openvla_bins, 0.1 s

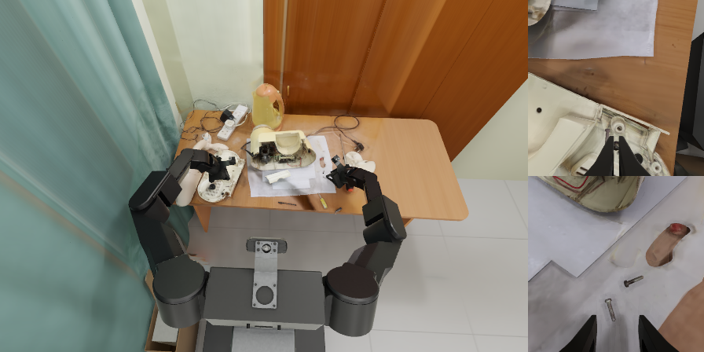R 309 -4 1371, -48 -6 88, 73 -57 36, 29. L -161 9 1292, 50 42 76, 12 83 -54, 3. Camera 1194, 0 -54 -84

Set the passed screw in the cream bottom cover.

128 129 130 128 128 128 77 126 128 129 128 128 128 1
